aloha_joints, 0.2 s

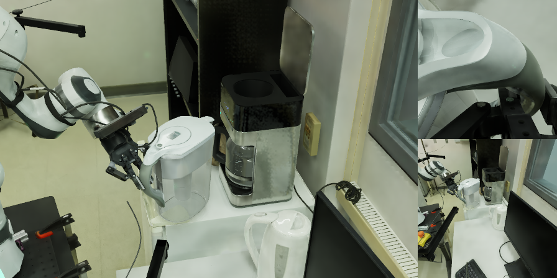R joints 23 -19 -11 -161 -73 129 -34, 402 -48 202, 34 -64 -69, -93 -31 -18, 23. Camera 130 -1089 1005, 34 78 -53, 92 -40 0
[0.401, -0.332, -0.186, -2.819, -1.270, 2.248, -0.596, 0.26]

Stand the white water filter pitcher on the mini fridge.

[0.435, -0.231, -0.162, -2.734, -1.347, 2.324, -0.592, 0.01]
